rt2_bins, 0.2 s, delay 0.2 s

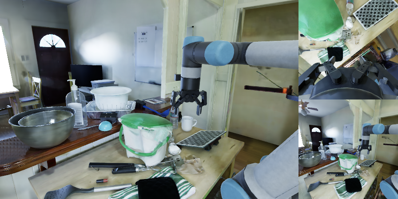R 336 4 160, 2 -1 -100, -65 -76 0, 85. Camera 1 613 405, 65 -72 -26, -74 -67 1

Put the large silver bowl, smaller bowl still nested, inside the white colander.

0 154 151 135 131 125 119 0
